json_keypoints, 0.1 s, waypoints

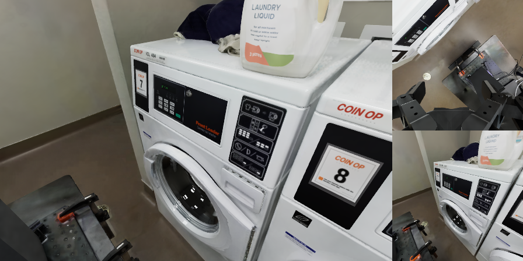R 348 5 284, -4 -3 -100, -68 -73 5, 85. Camera 186 -413 151, 58 58 -57, 69 -72 -3
{"arm": {"points": [353.1, 7.9, 403.7, 384.3, 43.0, 281.5, 312.7, -33.5, 286.2]}}

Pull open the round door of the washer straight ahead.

{"arm": {"points": [397.0, 37.2, 337.9, 426.9, 51.9, 211.3, 348.9, -16.1, 228.4]}}
